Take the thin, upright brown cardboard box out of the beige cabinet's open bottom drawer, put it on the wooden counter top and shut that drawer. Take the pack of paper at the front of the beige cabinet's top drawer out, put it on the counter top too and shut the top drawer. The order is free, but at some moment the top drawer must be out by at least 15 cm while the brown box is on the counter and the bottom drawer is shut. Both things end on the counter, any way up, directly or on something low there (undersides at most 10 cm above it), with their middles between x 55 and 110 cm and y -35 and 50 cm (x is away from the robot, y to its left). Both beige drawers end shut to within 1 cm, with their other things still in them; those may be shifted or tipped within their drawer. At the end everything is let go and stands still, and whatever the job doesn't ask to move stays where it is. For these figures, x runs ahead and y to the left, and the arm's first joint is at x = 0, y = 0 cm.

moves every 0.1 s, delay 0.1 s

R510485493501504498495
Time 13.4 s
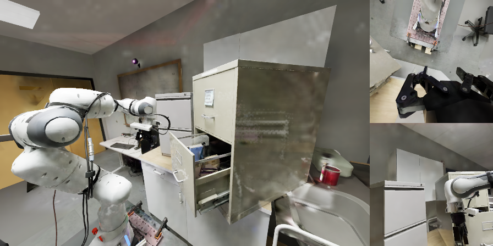C512 R426578437481597487406485531088e393509336

R520470486501508495495
R533454477502514493493
R540443469503518492500
R544438464503520491492
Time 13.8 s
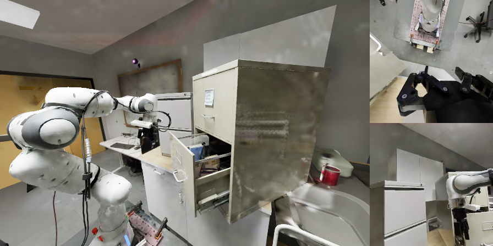C512 R435567433485599491410490542080e391511334

R544438462503521491494
R544441463503521491490
R545443464503521492495
R547447465502521492493
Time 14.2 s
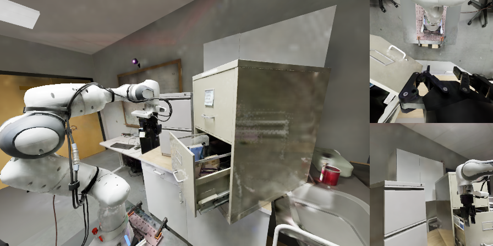C512 R449550422494600499419496559069e387512332

R550449465502522492500
R547457469501520493492
R543464473501518495495
R541470477500516496500
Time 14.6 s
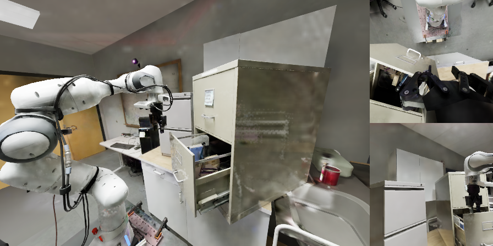C512 R463538413502600503432499573061e386512333

R530480484499512498500
R532484485499512498494
R536487485500512498494
R543487482500514497500
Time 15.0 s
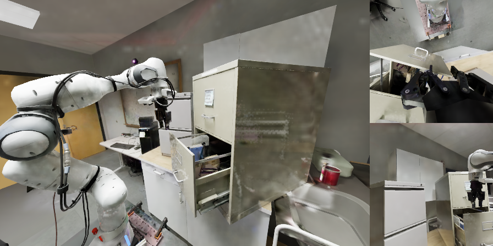C512 R471535409504600504439500579055e386511335

R535489487501511497500
R538493488501511497500
R539497489501511497500
R541499488501511497500
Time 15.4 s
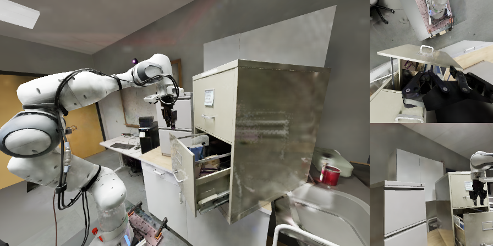C512 R482533405508600505449499586055e388510338

R538500489501511497500
R527499493500508498500
R522499494500507498495
R520498495500506498495
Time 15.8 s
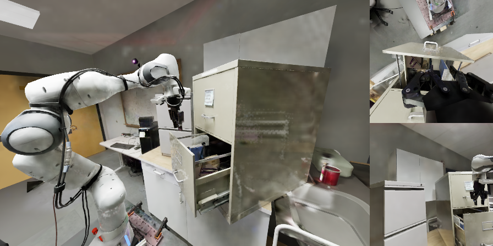C512 R489534403509599506454499589054e390509339

R520498494500506497500
R519499494500505498500
R517499494500505498500
R516499495500505498500
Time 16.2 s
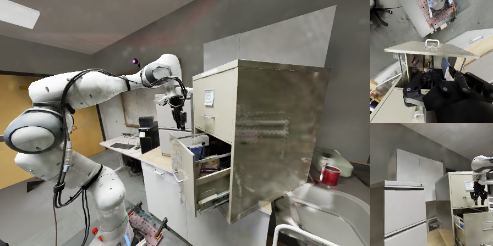C512 R494535401511599506458499591050e391508340

R516499495500505498500
R515499495500504498500
R514499496500504499500
R511498496500503499500
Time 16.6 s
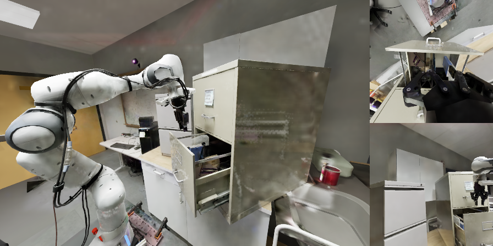C512 R496535401512599506460499592050e391508341

R509498497
R507497498
R506497498
R506497498
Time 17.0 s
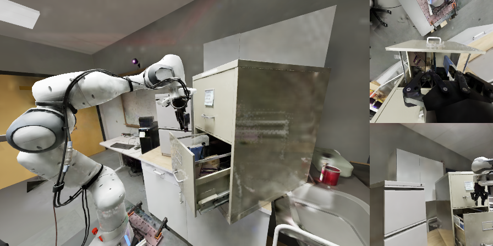C512 R497536400512599506461499592050e392508341

R506497498
R505497498
R504498499
R502499500
hold
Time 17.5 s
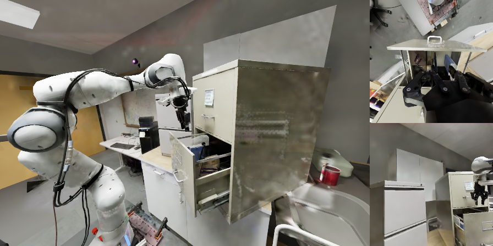C512 R498535400513599506462499592050e392508342

hold
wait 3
R498514499
R497528498
R495542497
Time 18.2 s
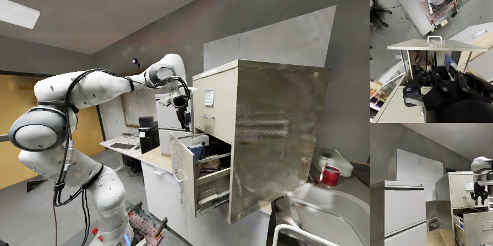C512 R499536400513599506462500593050e392508342

R492552496
R491541496
R487535495
R484531494
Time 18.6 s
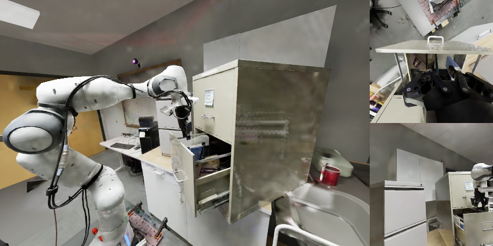C512 R499548400512599504462500593050e390509340

R482524493
R481519493
R480512493
R480508493
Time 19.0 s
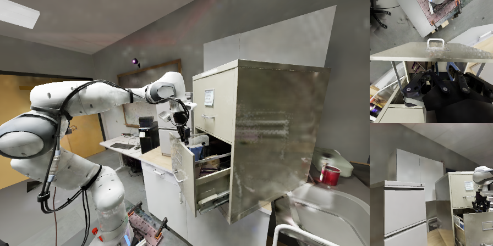C512 R495554398511599505462500593050e386511337

R480506493
R479506493
R478506493
R477506492
